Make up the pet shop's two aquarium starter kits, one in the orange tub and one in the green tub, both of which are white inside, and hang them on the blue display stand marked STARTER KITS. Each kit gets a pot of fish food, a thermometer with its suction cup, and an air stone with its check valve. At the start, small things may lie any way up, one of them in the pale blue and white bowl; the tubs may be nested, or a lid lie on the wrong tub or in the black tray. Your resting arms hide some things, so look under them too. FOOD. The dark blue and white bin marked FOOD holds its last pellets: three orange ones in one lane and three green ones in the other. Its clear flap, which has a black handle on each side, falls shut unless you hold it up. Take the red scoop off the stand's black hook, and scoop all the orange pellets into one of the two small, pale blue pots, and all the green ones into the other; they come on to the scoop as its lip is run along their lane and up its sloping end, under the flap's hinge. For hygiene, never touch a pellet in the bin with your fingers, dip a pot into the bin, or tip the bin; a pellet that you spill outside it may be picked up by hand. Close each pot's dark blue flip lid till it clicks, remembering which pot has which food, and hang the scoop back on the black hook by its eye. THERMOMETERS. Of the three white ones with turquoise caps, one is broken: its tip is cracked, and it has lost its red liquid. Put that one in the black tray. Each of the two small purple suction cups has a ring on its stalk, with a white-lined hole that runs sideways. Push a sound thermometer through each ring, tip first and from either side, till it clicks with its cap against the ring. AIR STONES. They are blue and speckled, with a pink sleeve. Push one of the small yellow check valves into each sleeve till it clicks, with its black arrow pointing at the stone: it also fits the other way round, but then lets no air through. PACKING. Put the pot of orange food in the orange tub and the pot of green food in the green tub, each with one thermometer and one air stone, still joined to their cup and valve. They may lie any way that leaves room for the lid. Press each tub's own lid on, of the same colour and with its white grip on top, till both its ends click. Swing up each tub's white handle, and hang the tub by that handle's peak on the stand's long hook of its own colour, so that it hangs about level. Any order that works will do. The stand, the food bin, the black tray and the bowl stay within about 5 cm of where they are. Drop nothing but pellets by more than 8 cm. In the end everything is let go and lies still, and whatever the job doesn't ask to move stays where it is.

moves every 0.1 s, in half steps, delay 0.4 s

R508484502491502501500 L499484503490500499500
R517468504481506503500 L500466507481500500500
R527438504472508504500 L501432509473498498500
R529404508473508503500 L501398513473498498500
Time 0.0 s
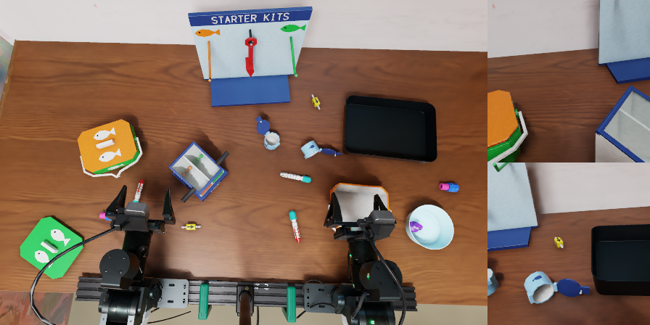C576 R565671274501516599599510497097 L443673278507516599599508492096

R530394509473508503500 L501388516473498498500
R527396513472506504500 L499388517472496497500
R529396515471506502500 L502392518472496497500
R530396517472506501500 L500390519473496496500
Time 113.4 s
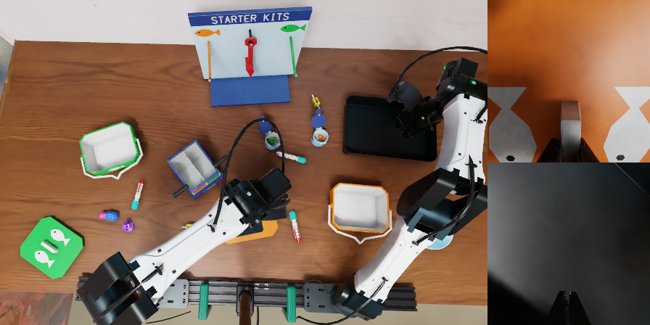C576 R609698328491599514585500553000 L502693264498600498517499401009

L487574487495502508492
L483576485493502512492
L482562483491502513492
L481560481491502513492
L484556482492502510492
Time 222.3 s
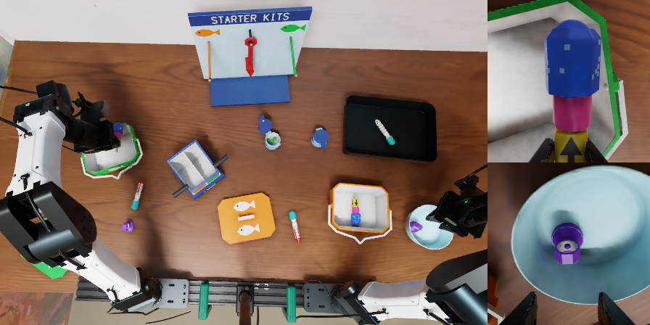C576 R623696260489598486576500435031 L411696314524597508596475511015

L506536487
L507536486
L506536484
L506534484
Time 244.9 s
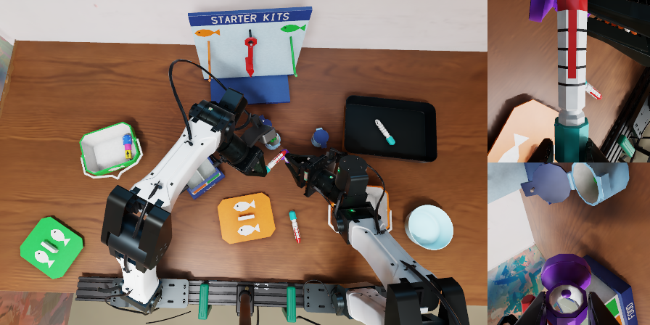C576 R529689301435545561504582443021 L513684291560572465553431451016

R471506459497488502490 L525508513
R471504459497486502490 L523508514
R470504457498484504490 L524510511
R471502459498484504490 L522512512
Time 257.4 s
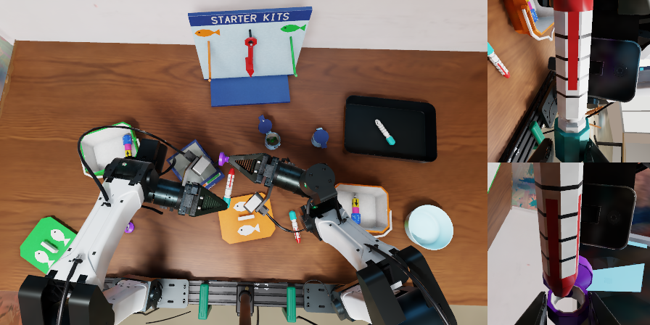C576 R492660292405498531496402480021 L489665269594528481522406473016

L498496508490496499490
L498496508493496497490
L498496508494496499490
L498496508494496499490
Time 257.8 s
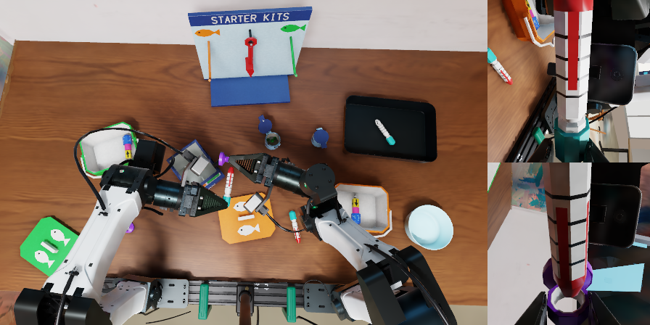C576 R492660292405498531496402479021 L489664269595528484523407471016

L497496507494496499490
L499496506494496499490
L499496506
L499496503
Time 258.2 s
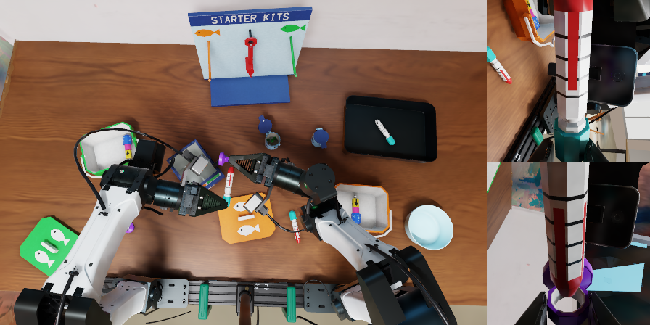C576 R492660292405498531496402479021 L489664269595528484523407473016

L499496503
L501496502
L500496500
L500496500
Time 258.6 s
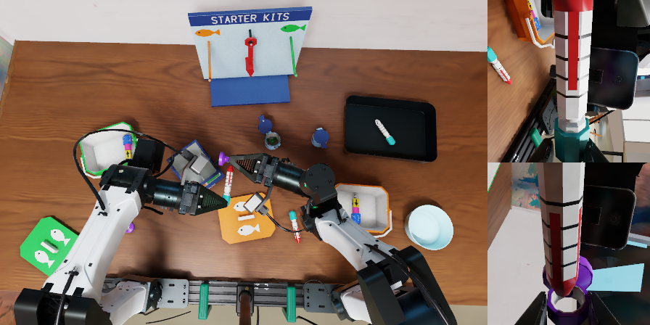C576 R492660292405498531496402479021 L489664270595528485523406475016

hold
hold
hold
L501496502
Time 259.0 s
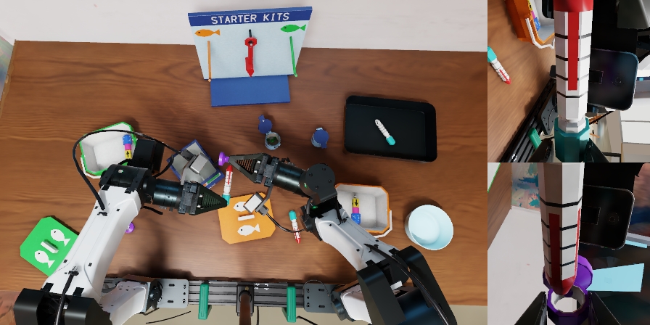C576 R492660292405498531496402479021 L489664270595527485524406476016

L501494502
L500494504
L503494508
L501492513
L503492515
L502494518
L502498518
L502498518
L502498518
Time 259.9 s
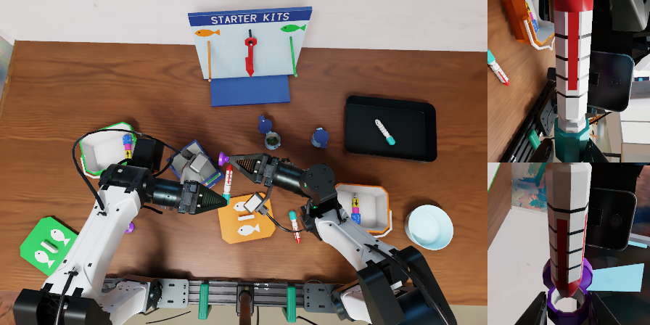C576 R492660292405498531496402479021 L489663270595527485523406475016

L503500515
L503502512
L501502509
L501502509
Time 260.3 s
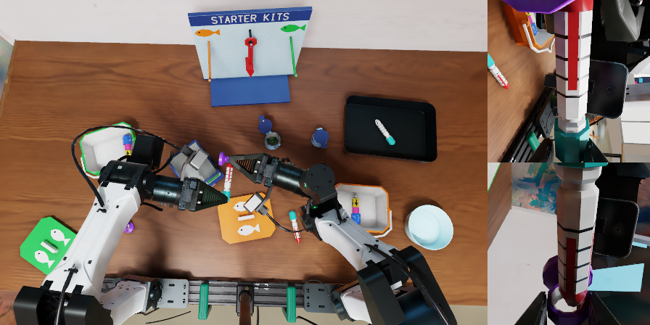C576 R492660292405498531496402479021 L489662272595527486523406475016

L501502509
L501502509
L502502506
hold
hold
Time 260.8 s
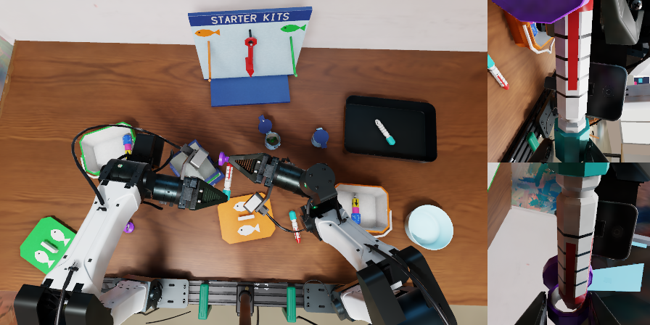C576 R492660292405498531496402479021 L489662272595527485523406476016

hold
hold
hold
R500502496 L502498506
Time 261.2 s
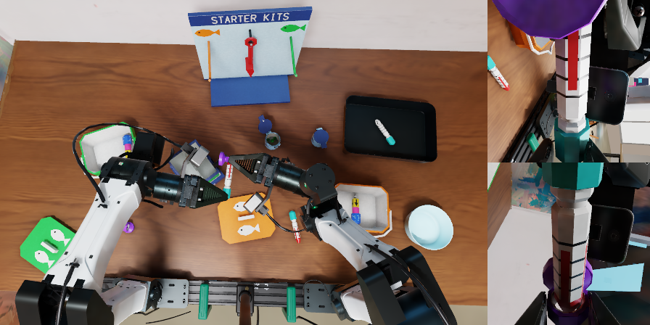C576 R492660292405498531496402479021 L489662273595527485523406476016

R498502489 L502498511
R498506482 L504496517
R497508473 L503494519
R497512466 L503496519
R497514466496494498490 L500498519
R499514469 L499500517
R501514471 L498500515
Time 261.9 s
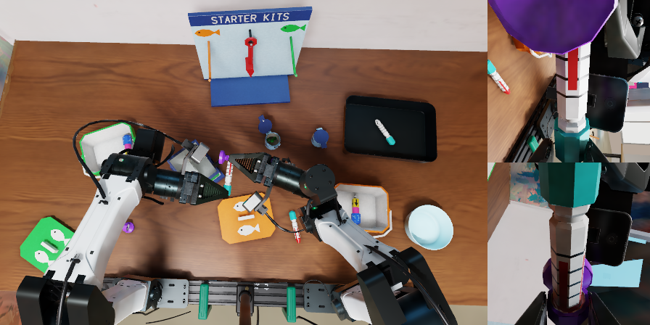C576 R492659292406497533496402479021 L490662275595527485523406475016

R502514473 L497502514
R503514475 L495502515
R505512478 L494502513
R507512481 L491502513
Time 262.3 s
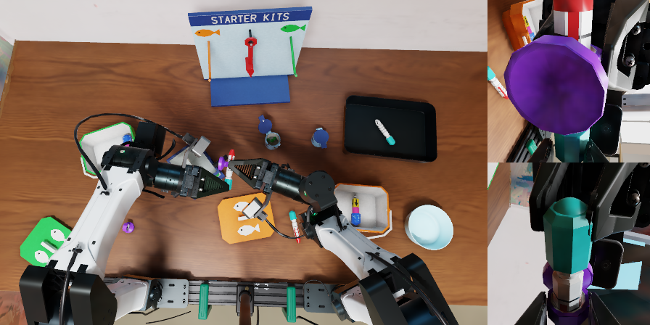C576 R492660288406497533496402479021 L490661278595526485522406476016

R508512483 L490504511
R508514483 L489506512
R508514483 L489506512
R505514482 L489506512
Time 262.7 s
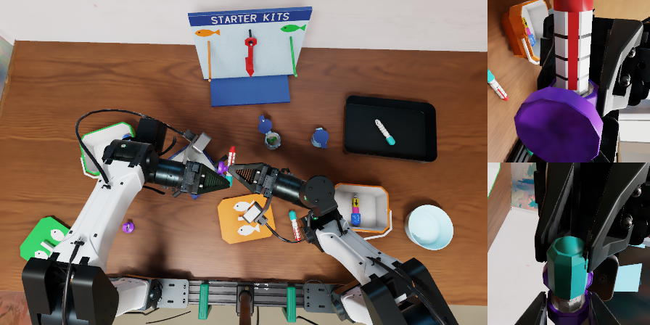C576 R492660286406497533496402479021 L490660280595526484521405476016

R505512482 L489506512
R506514484 L489506512
R506514484 L489506512
R505514482 L489506512
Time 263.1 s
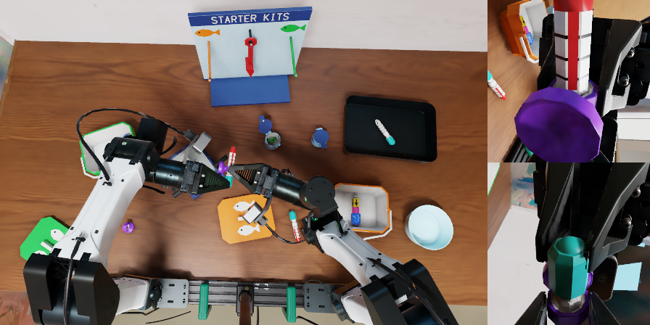C576 R492660286406497533496402479021 L490660280595525483521405476016

R505514482 L489506512
R506514484 L489506512
R508514483 L486506511
R510514482 L486506511
R510514482 L484506512
R509514480499494498490 L484506515
R510514479499494498490 L482506516502496503490
R511516481496494498490 L480508517503496505490
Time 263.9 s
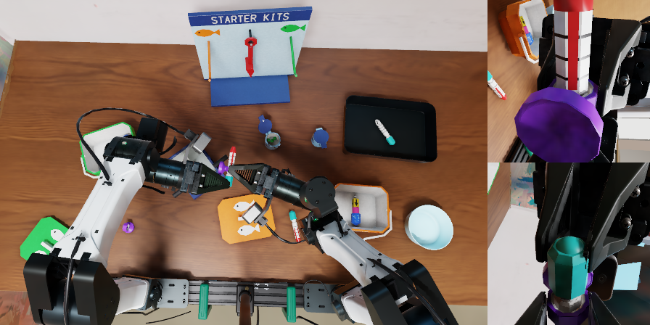C576 R492660286406497533496402479021 L490660279595525483521405476016

R511518481496494498490 L480508517505494504490
R511516481496494498490 L481508519506494506490
R510516482496494498490 L480508517505494504490
R510516482496494498490 L480508517503494505490
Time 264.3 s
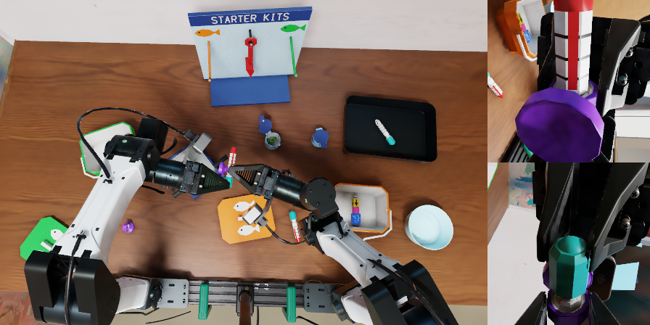C576 R492659286406496533496402478021 L490660279595524482520405477016

R510516482496494498490 L481508519503494505490
R510516482496494498490 L481508519503492505490
R510516482496494498490 L480508517503492505490
R510516482496494498490 L480508517502492506490
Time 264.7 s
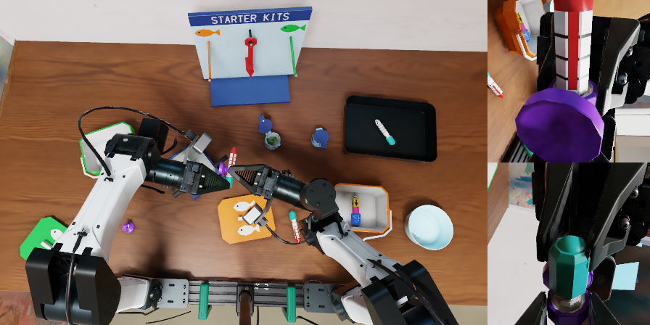C576 R492659286406496533496402478021 L491660279595524481519405476016

R510516482496494498490 L480508517502492506490
R510516482496494498490 L480508517502492506490
R511516481496494498490 L479508518502492506490
R511516481496494498490 L479508518502492506490
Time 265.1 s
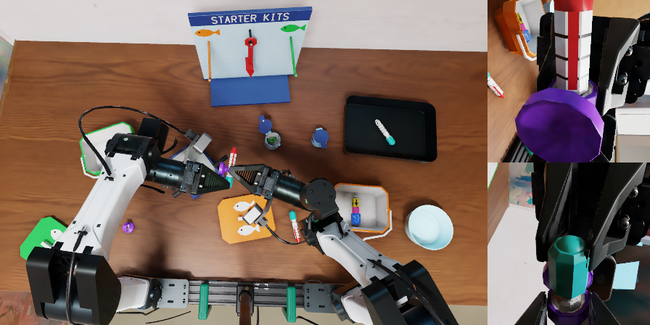C576 R492660286406496534496402478021 L491660279595524481519405475016

R513516480496494498490 L477508520502492506490
R515516479496494498490 L474508519502492506490
R515516479496494498490 L475508521502492506490
R516516480496494498490 L475508523503492505490
R517518482495494496490 L475508523503492505490
R517516482496494498490 L475508523503492505490
R515516483496494498490 L475508523503490505490
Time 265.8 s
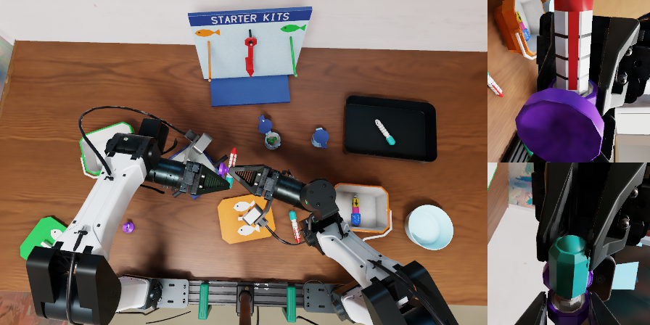C576 R492659285406496534496403478021 L491660279595524481519405476016

R515518483495494496490 L475508523504490507490
R515518483495494496490 L475508523503490505490
R515518483496494498490 L475508523502490506490
R514518481496494498490 L475508523503490505490
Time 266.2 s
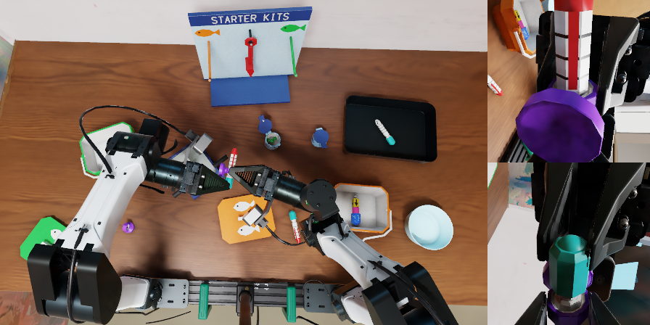C576 R492659285406496533496403478021 L491660279595524480519405476016

R514518481495494496490 L475508523503490505490
R513518482495494496490 L475508523502490506490
R513518482496492498490 L477508524502490506490
R510518482496492498490 L479508523503490505490
R508518483496492498490 L482508524502490506490
R505518482495492496490 L482508521500490507490
R501518480495490496490 L485508517500490507490
R498518478496488498490 L485508514498490508490
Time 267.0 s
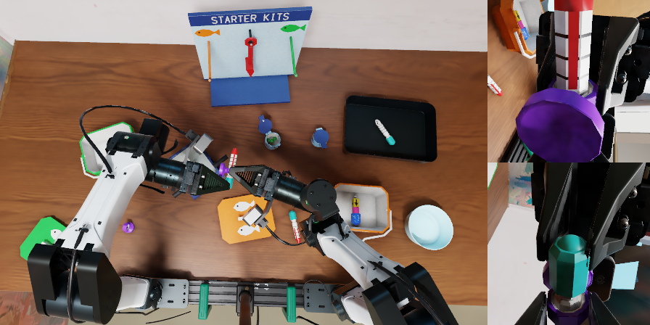C576 R493659285406496534496402478021 L491660279595524480518405476016

R495518474496486498490 L486508511497490507490
R494520473495484496490 L485508507495490508490
R493520474495484496490 L487508506495492508490
R492520472495484496490 L486508504495492508490
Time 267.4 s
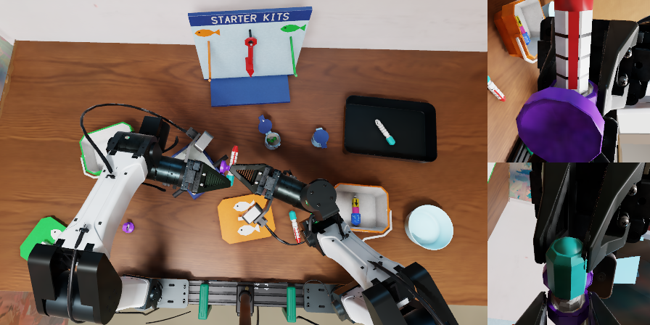C576 R493659286407496537496402478021 L491660280595524481518405473016

R493520471495484496490 L486510504497492507490
R493520471495484496490 L485510503497492507490
R493520471495482496490 L485510503497494507490
R493520471495482496490 L485510503497494507490
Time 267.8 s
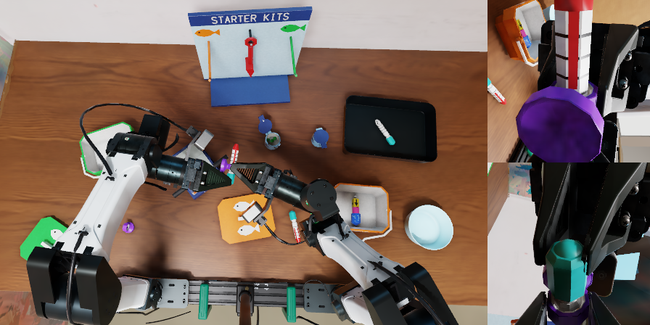C576 R493659287408496538496403478021 L492659281595524482519405473016

R492520469495482496490 L485510503497494507490
R493520471495482496490 L485510503497494507490
R493520471495482496490 L485510503497494507490
R493518474495484496490 L487508501497494507490
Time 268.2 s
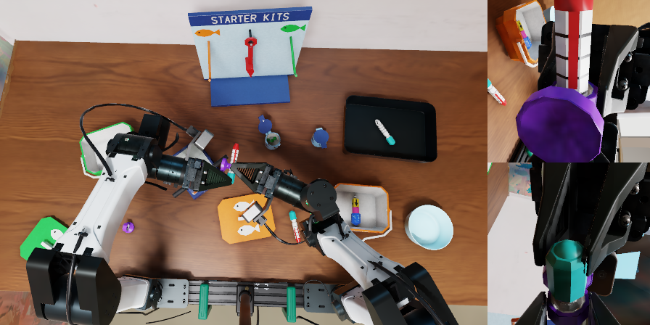C576 R493659287408496539496403478021 L492659281595524482519405473016

R495516477498486497490 L488508500498496504490
R495512482498488497490 L493506500
R496510486498490497490 L494504499501498502490
R496508491499494498490 L496504498
R500504496500496500490 L499502498500500500490
R499502498500498500490 L498502497
R500500500 L498502497
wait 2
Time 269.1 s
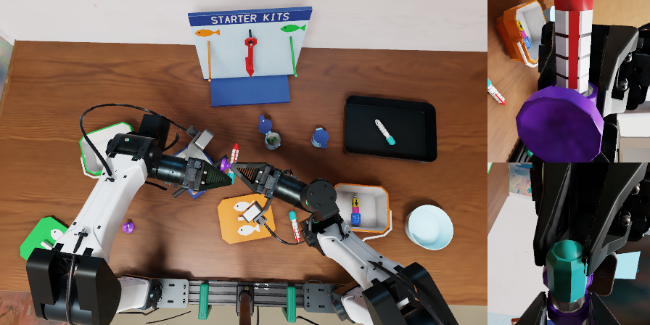C576 R493659287408496539496402478021 L492659281595524482519405473016

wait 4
L499502498500500500514
L499502498500500500505
hold
R500500504 L504502495
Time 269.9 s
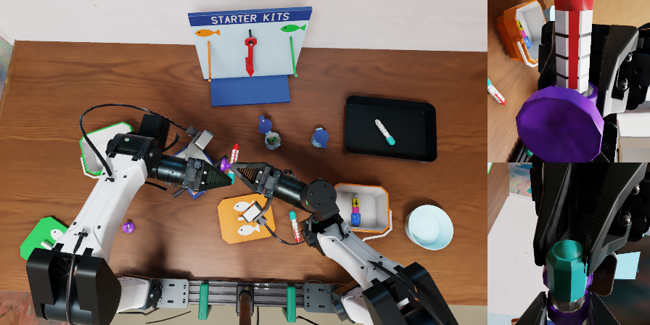C576 R493659287408496539496402478021 L492659281595524482519405474016

R500500504 L506500494
R500500504 L506500494
R500500504 L504500495
R500500504 L503500498501494497500
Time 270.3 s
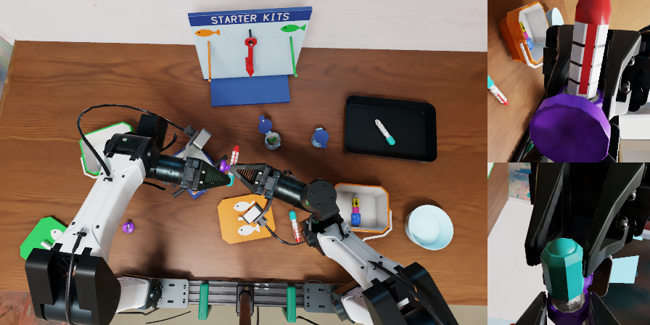C576 R493659287407496537496403478021 L491660282596524484519405474021

R500500504 L504498500504486495500
L503496498497476495500
L500494496483468496500
L500496493469464496500
R499506498 L501500494460462493500
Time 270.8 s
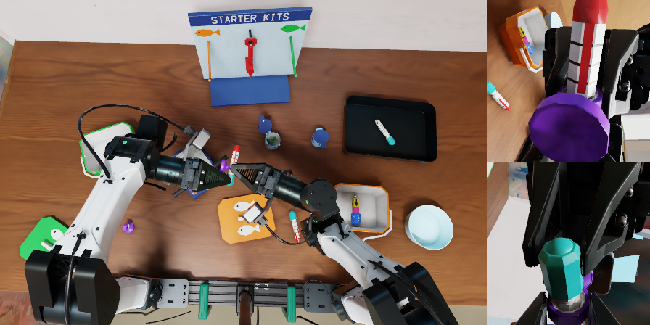C576 R493659287407496537496403478021 L491660282596523485518406470021

R499506498 L502504496457460492500
R499506498 L503510501457460492500
R500506500 L503508508463458490500
R501506502 L500506514472456490500
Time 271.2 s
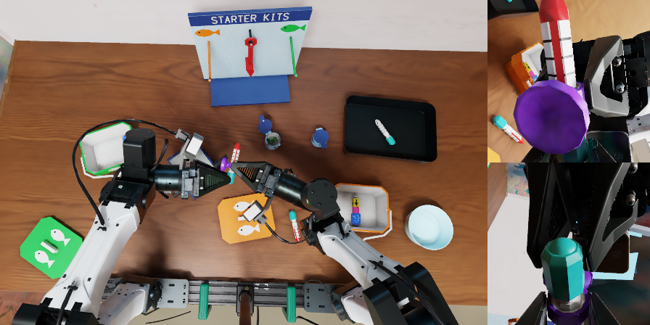C576 R493658288408495538496403477021 L491658282599516503516413454021

R501504502 L499506517476458489500
R500504500 L499504520482460490500
L497504521484470494500
L495500522488478496500
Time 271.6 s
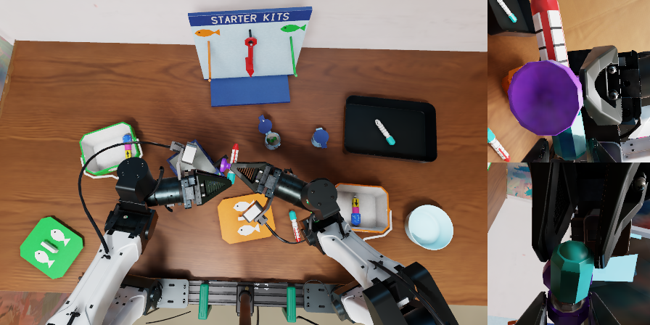C576 R493658287407495537496403477021 L491658280598512515517409461021

L496498519493484497500
L498496515496488498500
L499498510496490498500
L499496510496492498500
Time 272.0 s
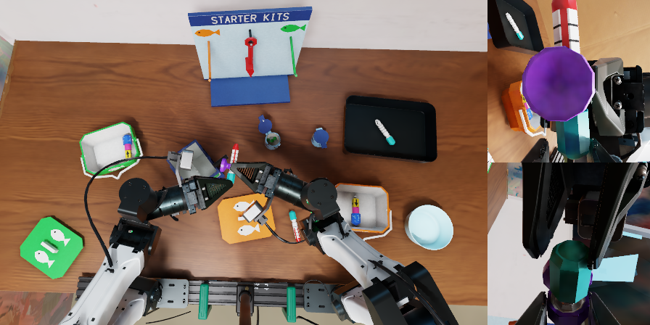C576 R493659287407495537496403478021 L491659280595509530518406470021

L498498508496494498500
L499498506
hold
hold
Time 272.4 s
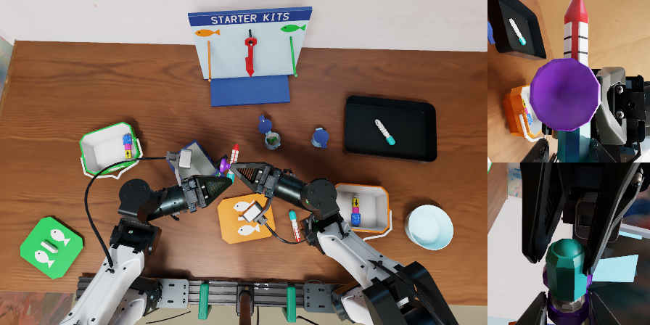C576 R493659287407495537496403478021 L491659281594509532518406472021

hold
hold
hold
L504502495
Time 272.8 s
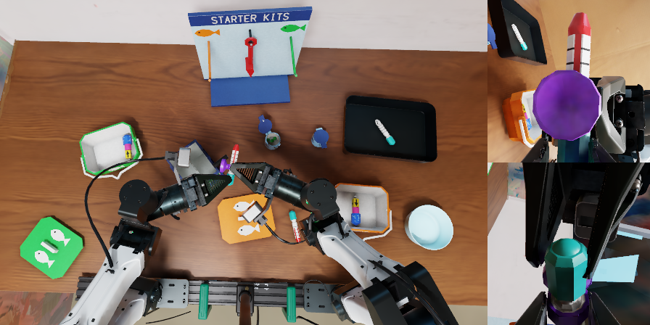C576 R493659287407495537496403478021 L491659282593509535519405475021

L505502492
L506504491
L505502492
L504500495
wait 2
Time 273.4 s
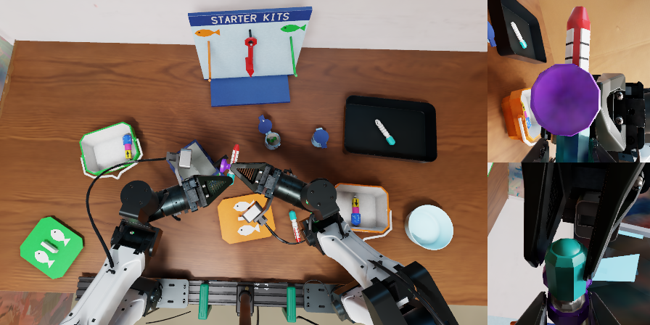C576 R493659287407496537496403478021 L491659281593509534518405474021

hold
L498500501501498502479
L498500501500498500479
L500500500500500500483
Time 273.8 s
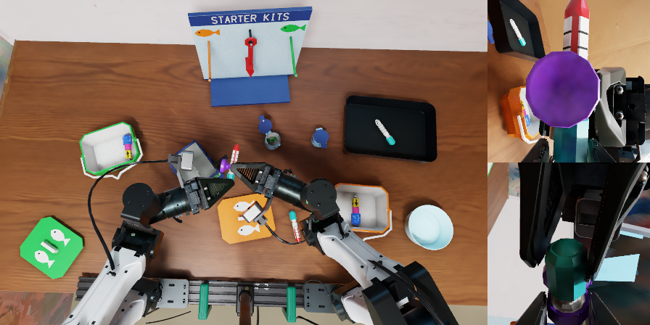C576 R493659287407496537496403478021 L492660280594509534518405474021

L500500500500500500483
L500500500500500500483
hold
hold
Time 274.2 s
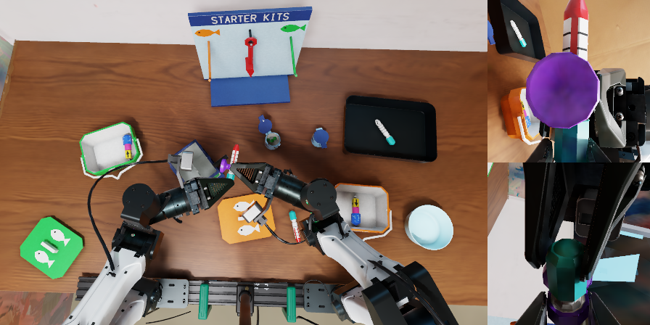C576 R493659287407496537496403478021 L492660280593509535518405474017

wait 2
R503500498 L498500504
R504502495 L497500507
R503502491 L495498510
R504504488 L495498515
R506502487 L495496515
R506498487 L495492518
R506494487 L491488520
R505492490 L490486521504496500490
R503490491 L488484522507496500490
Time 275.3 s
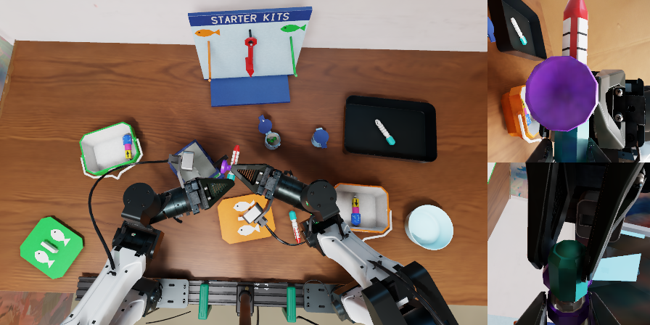C576 R494660287407496538496402479021 L492660280594509534518405475017

R503490493 L489484524507494500490
R503490493 L489484524507494500490
R503490493 L489484524507494500490
R503490493 L489484524507494500490
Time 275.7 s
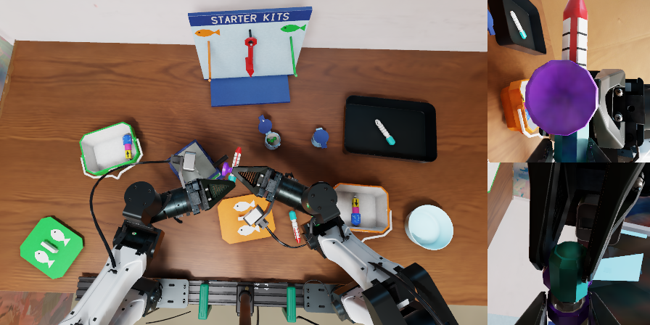C576 R494661286408497538495402480021 L493661280594510531518405476017

R504490495 L489484524507492500490
R502494496 L491488523506492501490
R501498494 L490492521503490501490
R500500496 L490494521503490501490
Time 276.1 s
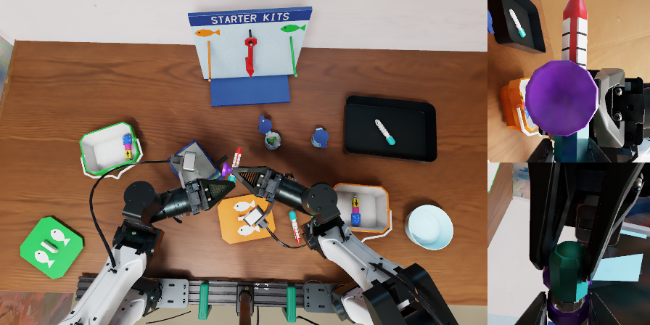C576 R494661285408497538495402480021 L493661279595510530517404476017

L490494521503488501490
L490494521503488501490
R502502496 L488494522503488501490
R505502497 L488496522503488501490
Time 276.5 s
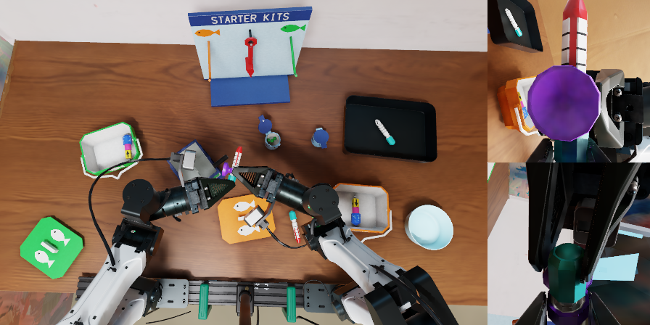C576 R494660285408495538496403478021 L493660280595509529517405474017

R504502495 L486494523503488501490
R506502494 L485494524503488501490
R506502494 L483494525503488501490
R507504496 L481496526503486501490
R507504496 L482496528503486501490
R508504497 L482496528503484501490
R506504498 L483496530503484501490
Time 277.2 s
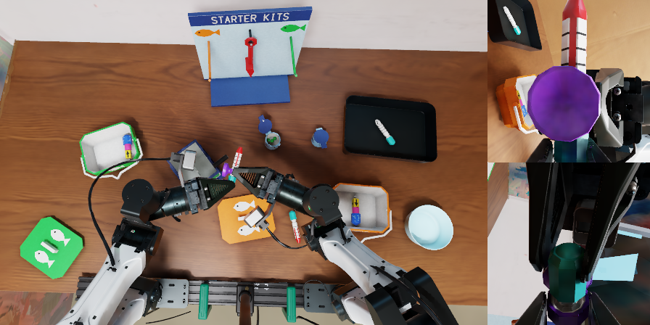C576 R494659285408495538496403478021 L493660279596509528516405474017

R506502498 L483496530503482501490
R506504498 L482496531503482501490
R506504498 L482496531501482502490
R506504498 L482498531501482502490
